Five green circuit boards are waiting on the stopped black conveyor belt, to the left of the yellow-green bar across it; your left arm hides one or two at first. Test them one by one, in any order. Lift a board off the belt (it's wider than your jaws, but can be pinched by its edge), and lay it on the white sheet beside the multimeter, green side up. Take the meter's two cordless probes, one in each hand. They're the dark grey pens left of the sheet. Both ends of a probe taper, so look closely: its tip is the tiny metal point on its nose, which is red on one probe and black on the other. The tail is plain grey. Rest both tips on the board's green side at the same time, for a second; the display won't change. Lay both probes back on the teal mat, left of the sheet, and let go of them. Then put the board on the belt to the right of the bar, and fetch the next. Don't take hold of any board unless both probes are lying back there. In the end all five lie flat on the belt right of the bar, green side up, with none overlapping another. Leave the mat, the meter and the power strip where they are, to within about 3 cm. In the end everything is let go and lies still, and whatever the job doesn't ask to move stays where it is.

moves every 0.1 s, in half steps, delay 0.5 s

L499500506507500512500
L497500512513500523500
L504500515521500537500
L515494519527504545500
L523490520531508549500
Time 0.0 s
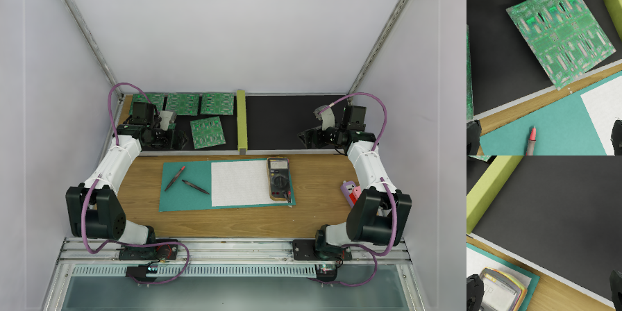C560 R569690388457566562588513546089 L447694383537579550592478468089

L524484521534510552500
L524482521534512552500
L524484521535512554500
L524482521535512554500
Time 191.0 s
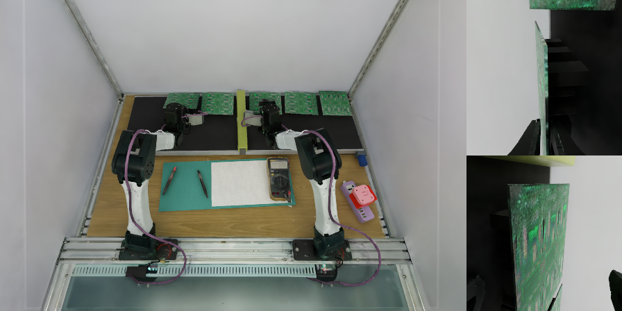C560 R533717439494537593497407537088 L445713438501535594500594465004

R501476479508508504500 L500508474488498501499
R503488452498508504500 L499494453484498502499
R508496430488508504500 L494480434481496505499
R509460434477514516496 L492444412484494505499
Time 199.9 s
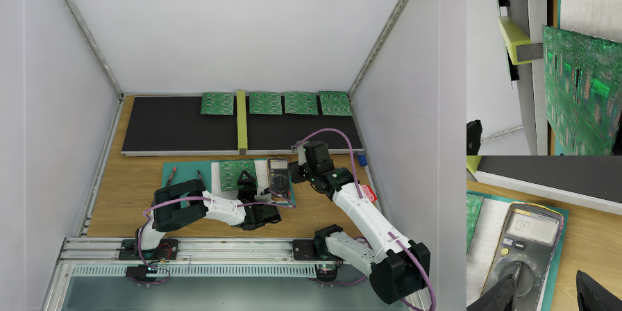C560 R555701358483578560596499528042 L510720353491532594501595468088

L474512431492498519500
L485482433490492503500
L488454443486486488500
L491434469483478472495
L492428486483474462495
L483432491483474460493
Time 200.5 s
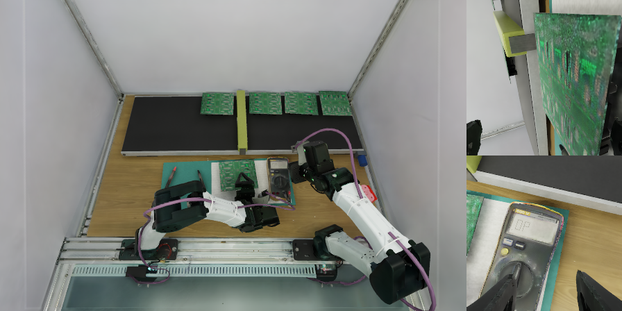C560 R555701358483578560596499528042 L508721350489534593497594466088

L478440492484476457500
L473454495484478454494
L474464500484480451500
R494500505503504500500 L460480501483482452494
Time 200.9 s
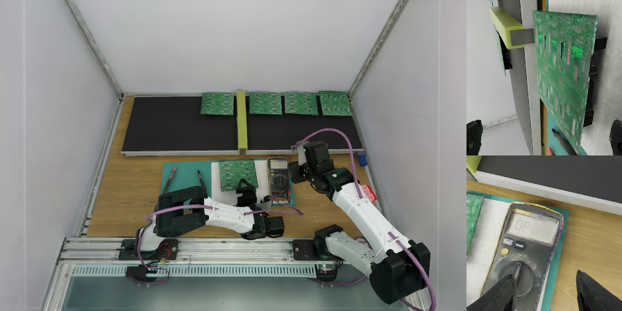C560 R555701358483578560596499528042 L509717343487539591505592461086

R487498510504508499500 L444498500483482455500
R467498510506510501500 L432510500479484458494
R449500510506512501500 L427512501479482458500
R432506505503512500500 L430512499479484460493
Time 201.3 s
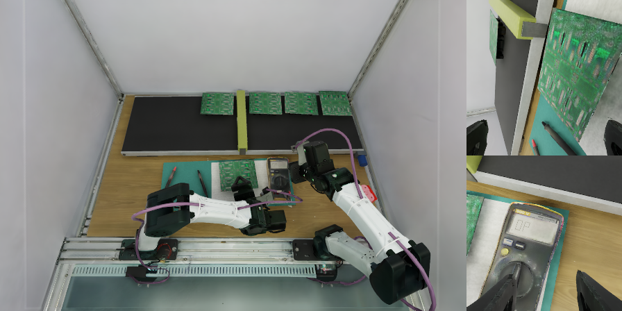C560 R555701358483578560596499528042 L508709342487547587528586457078

R427508501503512500500 L436512499480486462495
R432510500503514500500 L445514498481490466500
R435512498501514502500 L443516496480490468494
R432514498501512502500 L445516495479492470494
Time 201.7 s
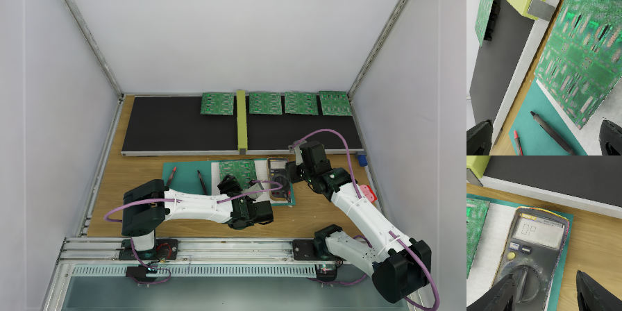C560 R551700358482577561596499528042 L498708343490556582547576455072

R428516496500510500500 L442516495479492470500
R453512499500510500500 L464514493483496478500
R452514497500510500500 L461516492481498479495
R449516494499510498500 L458518492480498478495
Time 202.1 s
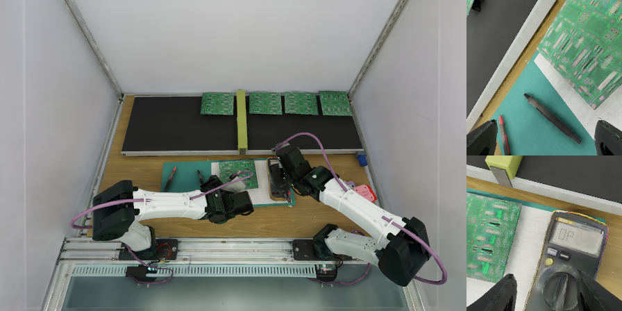C560 R538702357481577561595499531042 L485709344493563577562563454065

R433520489498506497500 L441522493477496475500
R422526482496504495500 L439518490477498470494
R428528483497504492500 L445518488475500469494
R436528487498506491500 L452522487474504470500
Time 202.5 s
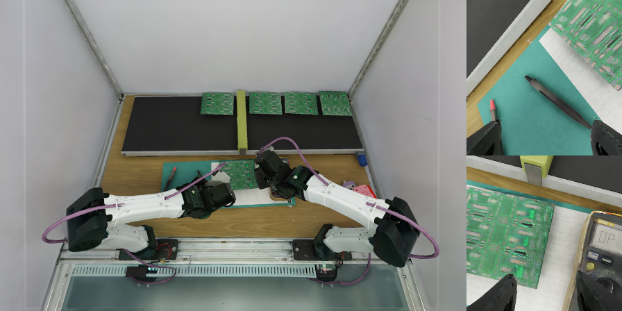C560 R526704354480578559595501532042 L476710344497569572573551454060

R438530485497506490500 L453524486474506470495
R438530485497506490500 L452524484474506470495
R439530484497506490500 L455524482475508469500
R440532481497504487500 L456518486479506470495
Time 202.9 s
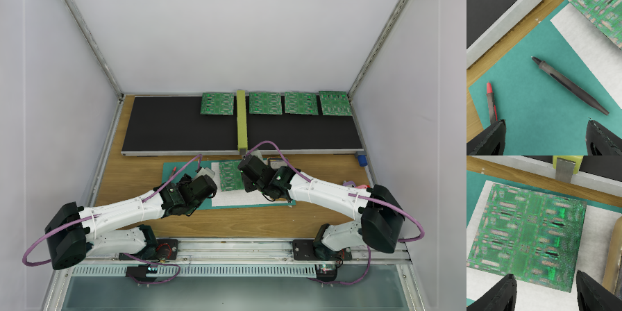C560 R514707352479580557594501534042 L464711345502575566582537456052

R444534480496504485500 L455518487481506472495
R451534483498504484500 L463516488482506474500
R458532485498504484500 L467514493484506480500
R469532486498506484500 L478512494486506483500
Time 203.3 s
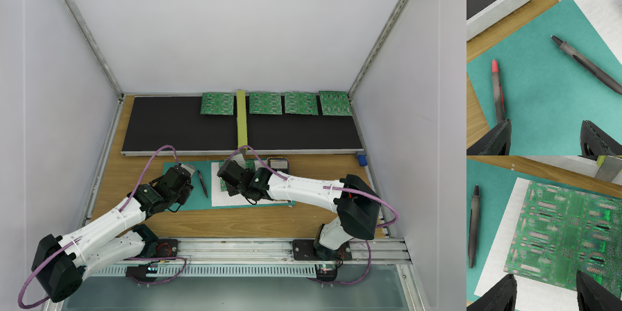C560 R497710349477581554593502536042 L450713346510579560590518461046

R476528489499506486500 L482510496489506486500
R491526492499506486500 L493506498490506487500
R499524493500504484500 L498504497493506491500
R503524495500504484500 L502500499497504492500
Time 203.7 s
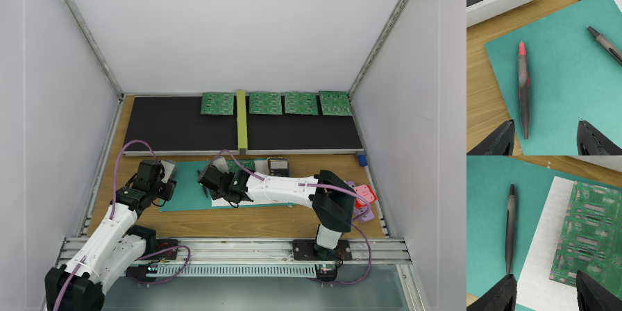C560 R485712346476582552593502538042 L439713347513581558595507469042

R502524496502504486500 L498494501499502496500
R503524495502504486500 L497494502499500496500
R506524495502504486500 L500496503
R507520499503504488500 L502494503
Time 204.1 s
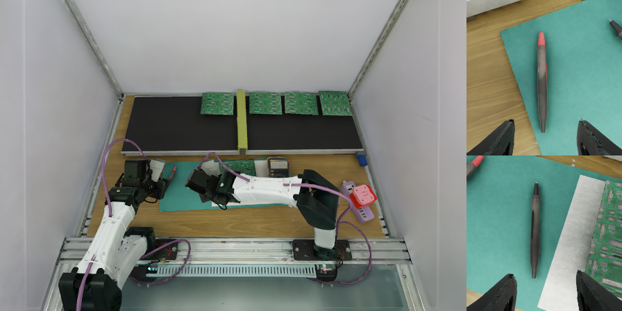C560 R477714345476583551592503538042 L433715348514582555596502472042

R508516504501504489500 L508494501501504494500
R509516505503504490500 L512494503499504493500
R512516506503506490500 L514494502499506493500
R517518505503506488500 L514496502499506493500
